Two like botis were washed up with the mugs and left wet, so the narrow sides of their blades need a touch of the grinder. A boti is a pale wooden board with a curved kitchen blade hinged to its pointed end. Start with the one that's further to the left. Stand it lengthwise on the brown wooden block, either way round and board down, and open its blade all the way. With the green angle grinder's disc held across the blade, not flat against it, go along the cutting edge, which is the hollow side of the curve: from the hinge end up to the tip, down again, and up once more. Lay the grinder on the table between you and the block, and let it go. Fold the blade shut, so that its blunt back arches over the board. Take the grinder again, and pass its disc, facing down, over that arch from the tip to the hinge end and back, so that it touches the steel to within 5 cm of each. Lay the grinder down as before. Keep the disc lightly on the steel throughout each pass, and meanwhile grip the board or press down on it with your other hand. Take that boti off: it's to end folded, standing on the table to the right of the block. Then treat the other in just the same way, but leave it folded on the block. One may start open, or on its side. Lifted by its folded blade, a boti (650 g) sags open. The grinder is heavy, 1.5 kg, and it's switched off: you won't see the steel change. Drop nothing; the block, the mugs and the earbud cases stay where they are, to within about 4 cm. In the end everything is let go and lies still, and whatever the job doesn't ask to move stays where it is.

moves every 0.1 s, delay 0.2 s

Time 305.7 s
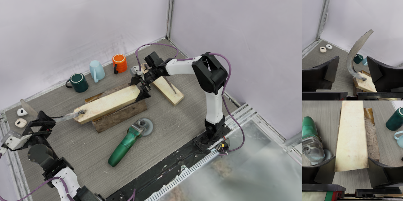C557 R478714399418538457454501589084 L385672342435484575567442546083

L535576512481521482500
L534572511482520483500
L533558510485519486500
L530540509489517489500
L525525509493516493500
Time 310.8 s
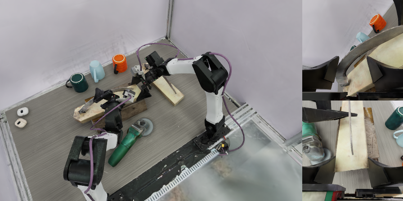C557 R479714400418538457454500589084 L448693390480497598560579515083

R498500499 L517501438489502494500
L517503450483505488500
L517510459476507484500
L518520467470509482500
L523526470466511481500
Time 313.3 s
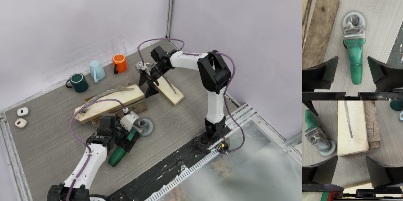C557 R489712404423550461460511591088 L474719345542573554578502437088

R491478495499494511500 L501500497
R494492494497496507500 L501501497
R498499494496497503500 L500501497
R499503495496498501500 L500501497
R501506496496499499500 L500501497
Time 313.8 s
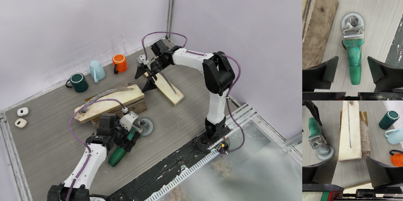C557 R486701404418541460455498589088 L475719345544572553578499437088

R501507497497500498500 L500501498
R502508499498500498500
R502508499498501497500
R502508499498501497500
R502506499
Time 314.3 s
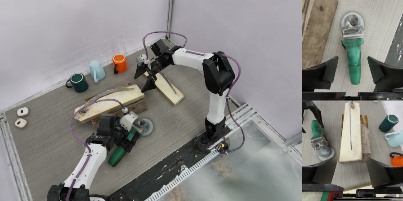C557 R485700403418538458454499589088 L475719344543573553578499437088

R502505499
R502505499
R502505499
R502504499
R501503500
R501502500
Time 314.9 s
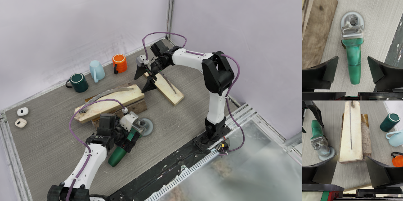C557 R485701403418538457454500589088 L475719344543573553578499437088

hold
hold
hold
hold
hold
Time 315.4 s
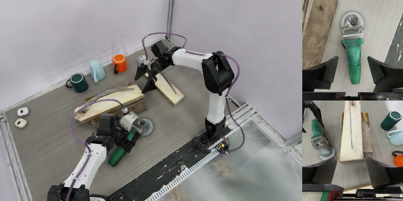C557 R486702403418539458454501589088 L475719344543573553578499437088

R498498501494501498486 L501515498500498500500
R497497502488502496486 L502529496500495500500
R496495504482503494476 L501542497500495500500
R494489506480504494485 L502543504502496500500
R495484506479504495477 L501534513504497500492
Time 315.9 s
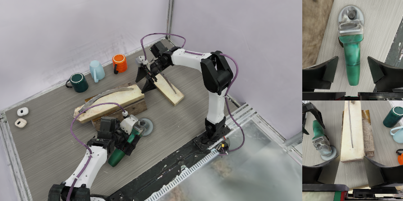C557 R486704403420540456456509589073 L475725341543575551579497438088

R496482504478504496486 L501527516506498500492
R497483502483503499491 L502512516507498500494
R498485500488501501500 L502503515506499500500
R499486499493500503500 L502499513505499500500
R497485500497499504500 L501499510503499500500
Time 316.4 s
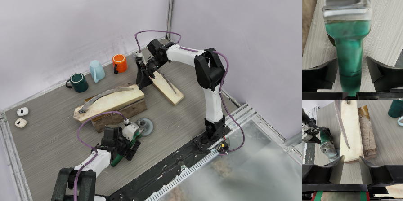C557 R484703405421539453464532587048 L475738340541575552580497440081

R497486502498499505500 L501500508
R497486503499499505500 L500502506
R497487503500499505500 L500501505
R498492502500499503500 L500500505
R499497500 L501498504
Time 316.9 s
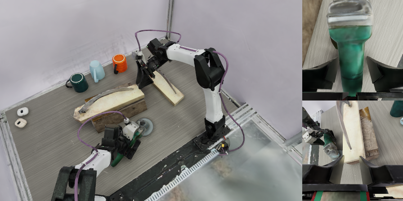C557 R484701405420536451464536586048 L475738342541574554580499441081

L501498503
L501498502
L500498502
L500498502
L500498502
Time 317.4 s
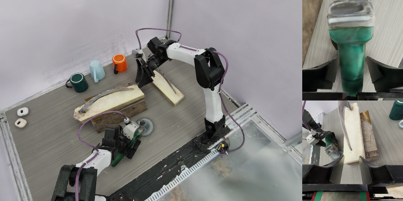C557 R484699405420534450463536585048 L475738342541573554581499441081

L500499501
hold
hold
hold
L500500499500500500460
L500500499500500500460
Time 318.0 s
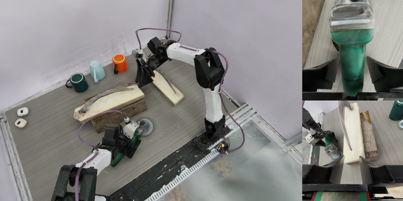C557 R484700405420534450462536585048 L475738343541573555581499441081

L500500499500500500460
L500500499500500500460
L500500499500500500460
L500500499500500500460
L504486513507501498490
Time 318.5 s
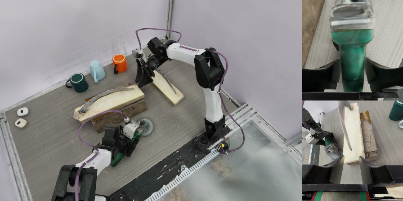C557 R484700405420534450462535585048 L475738343541573555581499441062

L508471526515502496490
R499500501494502497489 L511453538522503494490
R498500503487503495489 L515434548529504492490
R497501504482504493483 L516419551532505491490
R497500503477505491490 L518403555535505490490
R499499501475505491485 L517384549525503495490
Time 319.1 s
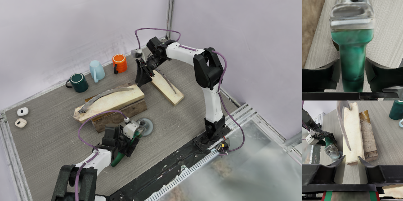C557 R483700406420534450463537585037 L475738343541573555581499441062

R500496500474506492491 L517366544516501500490
R500496500473506492488 L516352540508499504490
R500496500472506492493 L516349535505497505490
R498496501473505492491 L512360522499495506490
R499497501473505492495 L507383507489493508490
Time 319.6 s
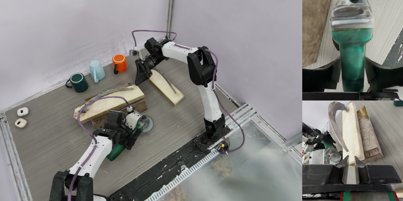C557 R481702408421530447474561575016 L476718345533583545581499441062

R499496501473505492489 L502425499490494506490
R499496501472506492493 L499456494495495503490
R500494500479504495500 L497473492503497499490
R501492499485503497500 L499472497507498498490
R500490500491502500500 L504467510514500495490
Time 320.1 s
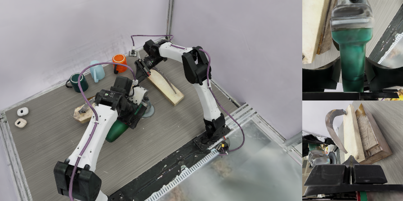C557 R480704410420524444486582556000 L478691348521593530584499446062

R500490500494501501500 L508465519518500493490
R500491501495501501500 L509465520518500493490
R501491501496501502500 L508466519518500493490
R501493501497501501500 L507469517516501494490
R501496500 L506476512513501495490
